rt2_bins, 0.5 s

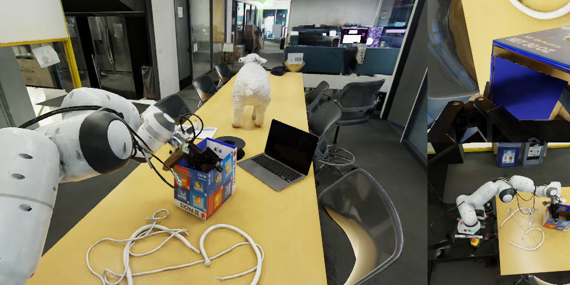R 758 -30 170, 5 -73 -68, 11 68 -73, 76. Camera -7 -272 706, 85 27 -44, 30 -95 -1

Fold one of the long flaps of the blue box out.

0 130 137 131 182 116 126 77
